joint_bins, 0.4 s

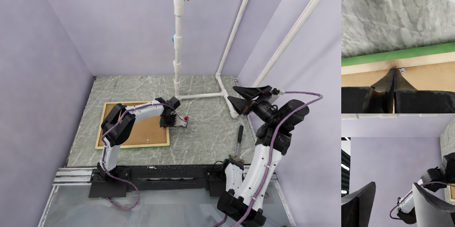R joints -33 43 58 -16 -63 89, 230 -256 422, 86 50 -1, -1 0 -100, 52. L joints -46 120 88 -49 9 52, 282 14 27, -1 -22 -97, -99 15 -2, 0. Camera -123 6 855, 52 -3 -86, -2 -100 2

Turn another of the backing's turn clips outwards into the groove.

128 128 128 128 128 128 151 112 148 161 118 126 121 0
